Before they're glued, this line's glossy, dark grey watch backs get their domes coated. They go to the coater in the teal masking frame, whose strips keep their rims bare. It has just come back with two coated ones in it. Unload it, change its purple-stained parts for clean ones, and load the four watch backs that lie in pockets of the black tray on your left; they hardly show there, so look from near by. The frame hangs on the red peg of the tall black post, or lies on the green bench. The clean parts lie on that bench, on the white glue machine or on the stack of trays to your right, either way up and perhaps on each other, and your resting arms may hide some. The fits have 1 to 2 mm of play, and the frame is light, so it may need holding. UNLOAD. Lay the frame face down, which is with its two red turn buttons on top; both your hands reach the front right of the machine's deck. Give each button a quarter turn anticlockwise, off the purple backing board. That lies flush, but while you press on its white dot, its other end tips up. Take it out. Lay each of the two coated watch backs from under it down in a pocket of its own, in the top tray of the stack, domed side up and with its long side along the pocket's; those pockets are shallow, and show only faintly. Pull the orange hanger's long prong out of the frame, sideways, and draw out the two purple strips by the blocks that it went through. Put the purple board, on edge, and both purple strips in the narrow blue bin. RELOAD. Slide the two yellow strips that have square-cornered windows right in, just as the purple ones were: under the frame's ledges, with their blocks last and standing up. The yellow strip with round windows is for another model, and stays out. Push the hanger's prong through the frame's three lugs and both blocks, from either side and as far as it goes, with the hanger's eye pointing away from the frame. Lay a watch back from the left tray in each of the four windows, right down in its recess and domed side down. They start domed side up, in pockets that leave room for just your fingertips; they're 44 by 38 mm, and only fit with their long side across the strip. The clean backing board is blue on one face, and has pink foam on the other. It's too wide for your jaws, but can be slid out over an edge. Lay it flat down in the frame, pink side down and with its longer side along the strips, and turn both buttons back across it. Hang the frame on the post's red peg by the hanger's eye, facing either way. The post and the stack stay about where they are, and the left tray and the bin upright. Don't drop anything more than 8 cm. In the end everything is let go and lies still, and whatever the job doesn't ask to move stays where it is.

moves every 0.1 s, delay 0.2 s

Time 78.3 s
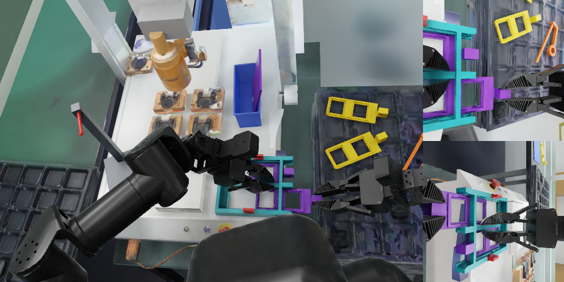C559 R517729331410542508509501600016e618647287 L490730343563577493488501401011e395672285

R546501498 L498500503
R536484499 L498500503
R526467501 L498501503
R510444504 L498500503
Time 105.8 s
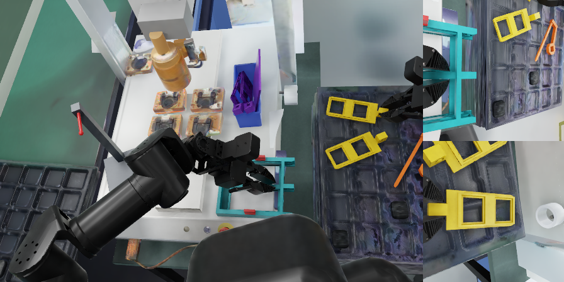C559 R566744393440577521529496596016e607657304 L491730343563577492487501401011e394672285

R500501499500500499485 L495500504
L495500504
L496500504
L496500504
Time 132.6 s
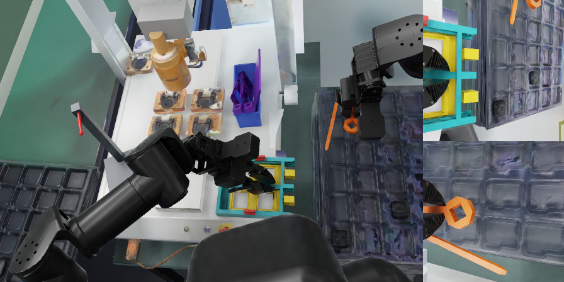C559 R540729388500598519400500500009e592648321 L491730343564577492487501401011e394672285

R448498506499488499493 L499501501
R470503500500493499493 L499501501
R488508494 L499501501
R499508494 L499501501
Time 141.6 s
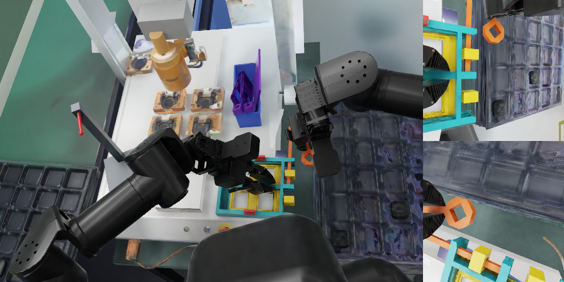C559 R514730368500598518401503484008e586653324 L491730342564577492486501401011e394672285

R496501488498498501493 L498501503
R495501490498497501493 L498501503
R495502490498497501493 L498501504
R495502491498497501493 L498501504
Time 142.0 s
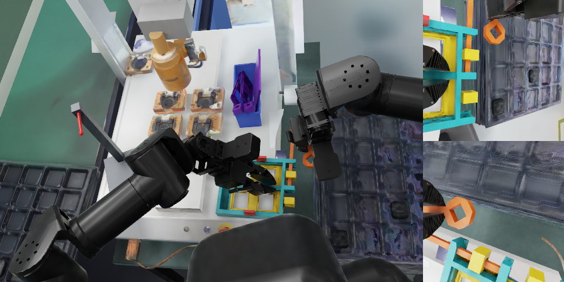C559 R515730367501598519401504486008e588653324 L491730342564577491486501401011e395672285

R494501491498497501493 L498501504
R494501491498497501493 L498501504
R494501491498497501493 L498501504
R494501491498497501493 L498501504
R495502494498497501493 L498501504
R496502497498497501493 L498501504
R497501500498498501493 L498501504
R498501502 L498501504
R498501501 L498501504
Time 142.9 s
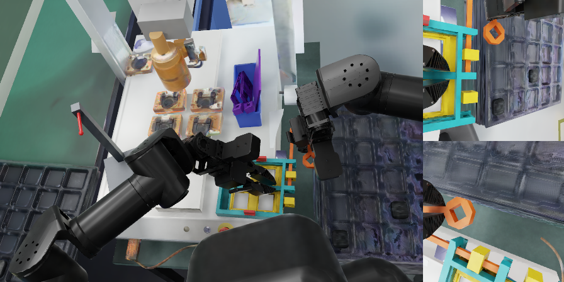C559 R515730367500598518401503484008e587653324 L491730342564577491486500401011e395672285

L498501504
L498501504
L498501504
L498501504
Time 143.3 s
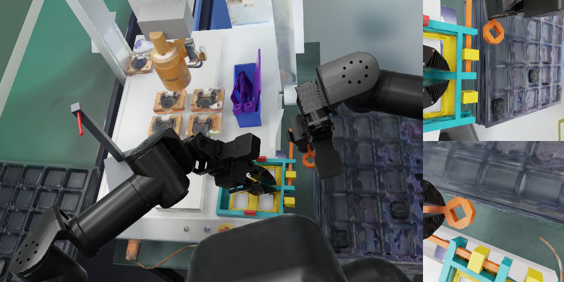C559 R514730367500599517401503483008e587653324 L491730342564577491486500401011e395672285

L498501504
L498501504
L498501504
R499500497 L498501504
R499500495 L498501504
R499500492 L498501504
R498500489499500500493 L498501504
R498501487 L498501504
R497501485498499500493 L497501504
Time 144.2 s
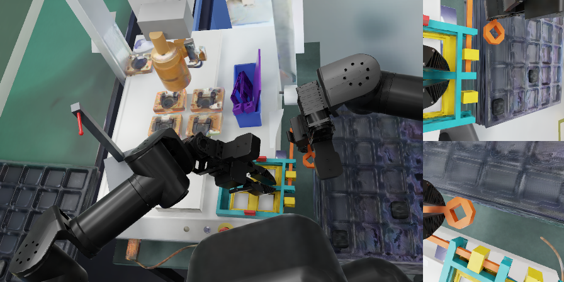C559 R515730366500598518401503485008e588653324 L491730342564577491486500401011e395672285

R496501487 L497501505
R495502489 L497501505
R495502489498498501493 L497501505
R495502489498498501493 L497501505
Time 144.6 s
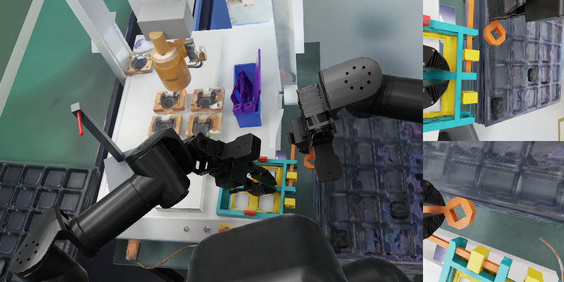C559 R515730366502598519401504486008e588653323 L491730341564576491485500401011e395672285

R494502489498498501493 L496501506
R494502490498498501493 L496501506
R494502490498497501493 L497501506
R494501490497497501493 L497501506
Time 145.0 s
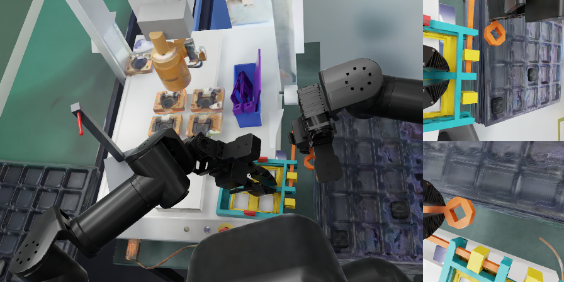C559 R516730365502598519401504487008e589653323 L491730341564576491485500401011e395672285

R491502487496496502493 L495501508
R488503485496496503493 L494501511502497501490
R489503484497497502493 L494501510502497501490
R489503481497497502493 L495501510502497501490
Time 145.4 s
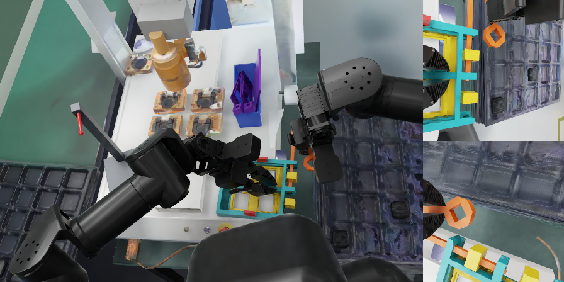C559 R515730364501598517401503486008e589653323 L491730341564576490485500401011e395672285

R489502482497496502493 L495501510502497501490
R489502483497496502493 L495501510502497501490
R489503483496496502493 L495501510502497501490
R489503483496496502493 L495501510502498501490
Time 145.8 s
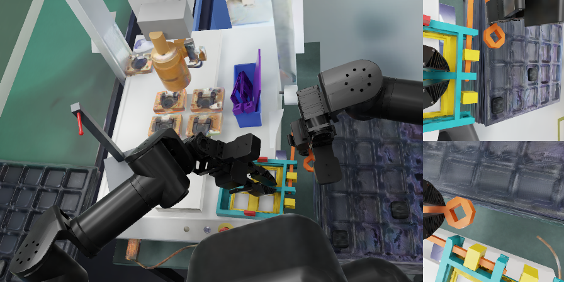C559 R515730364501598518401504487008e589653323 L491730341564576490485500401011e395672285

R489503484496496502493 L495501510502498501490
R489503484496496502493 L495501510502497501490
R489502483496496502493 L495501510502497501490
R489502483496496502493 L495501510502497501490
R489503481496496503493 L493502512502497501490
R489504479496496503493 L491502514502497501490
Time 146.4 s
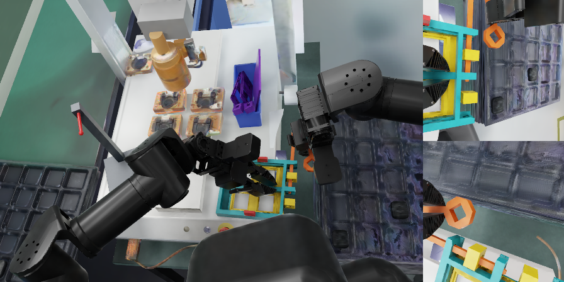C559 R515730364501598518401504487009e589653323 L491730341564576490485500401011e395672285

R489504477496496503493 L492502514502496502490
R489503477497496502493 L492502513503496502490
R489502476497496502492 L492502513503497502490
R490502476497497502492 L492502513503497502490
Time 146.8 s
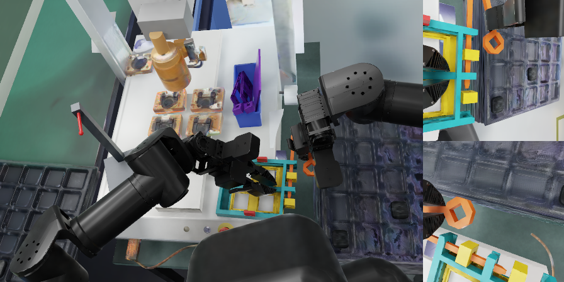C559 R514730361500599516401503486009e590653322 L491730341564576489485499401011e395672285

R490502477497497502493 L492502513503497502490
R490502477497496501492 L492502513503497502490
R490503475496496501493 L493502513503497502490
R489503473496496502493 L493502513503496501490
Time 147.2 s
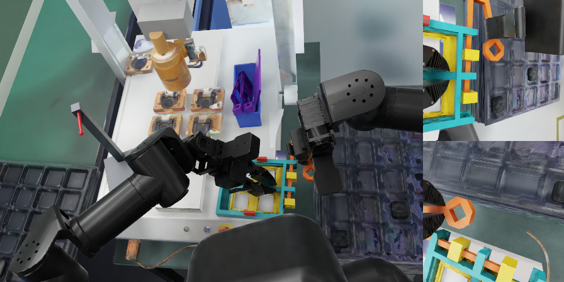C559 R514730358500598517401503487008e591654321 L491730341564576489485499401011e395672285

R489503475496495502493 L493502514503496501490
R488503476495494502493 L492502514503496502490
R488504477495494502493 L492502514503496502490
R489503478495495502493 L493502514503496502490
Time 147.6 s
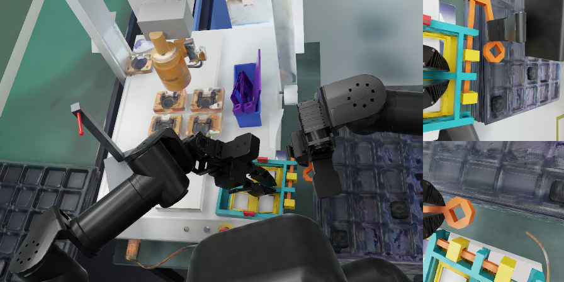C559 R514730357501598518401503488008e591654321 L491730341564576489485499401011e395672285

R491502485497496502493 L493502514503496502490
R491502485497496502493 L493502514503496502490
R491502485497496502493 L493502514503497502490
R491502485497496502493 L493502514503497501490
R490502481497497502493 L493502514504496501490
R490502478496497502493 L492502515504496502490
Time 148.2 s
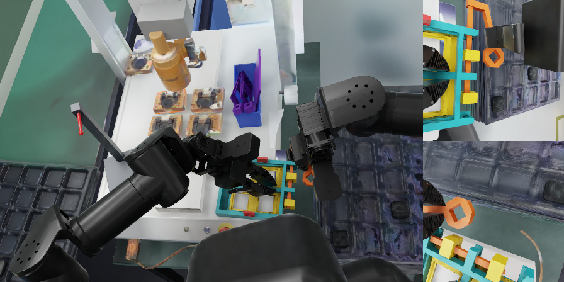C559 R514730355501599516401503486008e591654321 L491730341564576489485499401011e395672285

R489502475496496502493 L493502515503496502490
R489502474497496502493 L493502514503496502490
R490502474497496502493 L493502514503496502490
R490502473496496502493 L493502515503496502490
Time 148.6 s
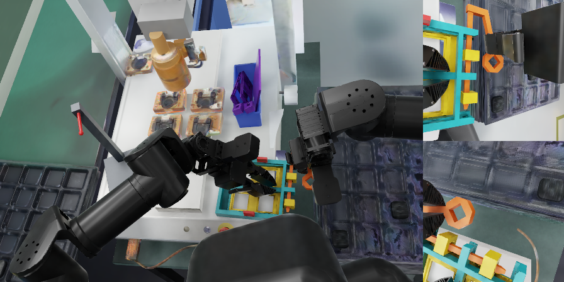C559 R513730352501599516401503487008e592654320 L491730341564576489485499401011e395672285

R489502470496496502493 L493502515503496502490
R489502472497496502493 L493502514504497502490
R490502476497496502493 L493502514504497501490
R490502475496496502493 L493502514503496501490
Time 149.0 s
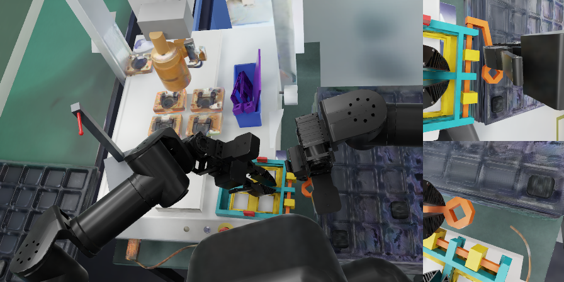C559 R512730348501599516401503487008e592655320 L491730341564576489485499401011e395672285

R491501479497496502493 L493502514503496502490
R491501481497496502493 L493502514503496502490
R491501481496495502493 L493501514503496502490
R491501481496495502493 L493501514503496502490
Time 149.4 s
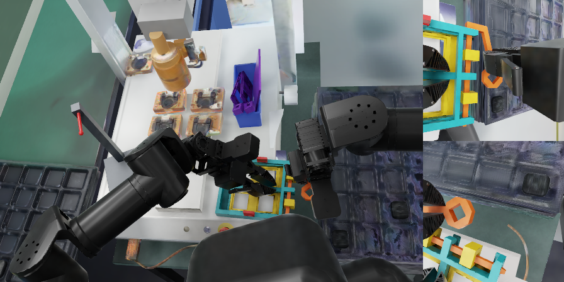C559 R512730346501599517401503488008e593655319 L491730341564576489485499401011e395672285

R491502481496495502493 L493502514503496502490
R491502481496496502493 L493502514504497501490
R491501481496496502493 L493502514504497501490
R491501481496495502493 L493502514503496502490
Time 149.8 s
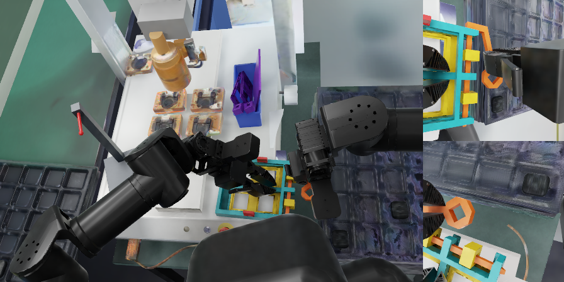C559 R512730346501599517401503488008e593655319 L491730341564576489485499401011e395672285

R492502482496495502493 L493501515503496502490
R492502482496496502493 L493501515503496502490
R491501482496496502493 L493502514503496502490
R491501482496495502493 L493502514503496502490
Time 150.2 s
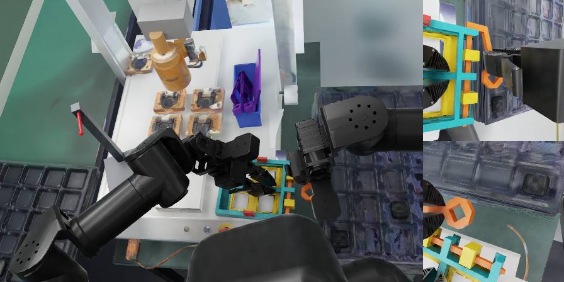C559 R512730346501599517401503487008e593655319 L491730341564576489485499401011e395672285

R492501487497497501493 L494501512503497501490
R493500493498498501493 L494501510502498500490
R494500498499499501493 L495500508501499500490
R495500503500499501493 L495500506501500500490
R495500502 L495500506
R495500500 L496500506
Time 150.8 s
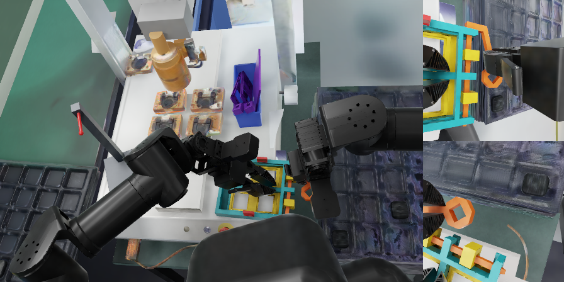C559 R512730346501599516401503487008e593655319 L491730341565575489484499401011e395672285

R496500499 L496500506
R496500499 L496500506
R496500499 L496500506
R496500499 L496500506
R496500499 L496500506
R496500499 L496500506
R496500499500500501515 L496500506
R496500499500500501515 L496500506
R496499499500499501512 L496500506
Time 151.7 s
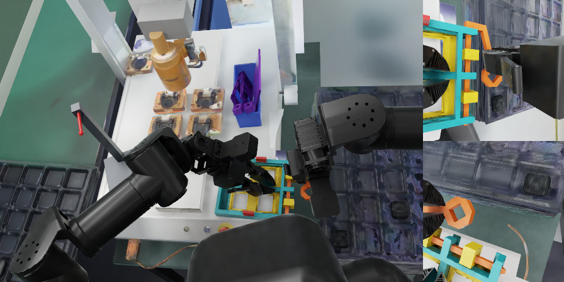C559 R511730346501599516401503487009e592655320 L491730341565575488484499401011e395672285

R498499499500499500505 L496500506
R497500499 L496500506
R497500499 L496500506
R497500499 L496500506
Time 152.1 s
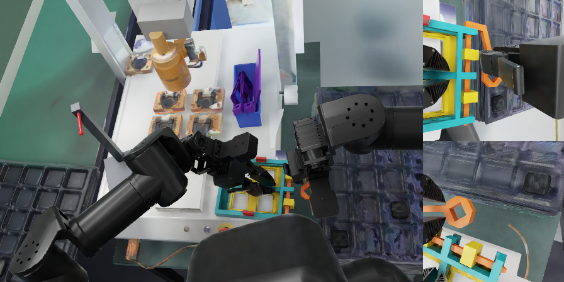C559 R511730347501599516401503487019e592655320 L491730341565575488484499401011e395672285

R497492497 L496500506501498501514
R497485496 L496500506501498501513
R498481497 L497500505501499501510
R500481498 L498498503
R500489499 L496490503
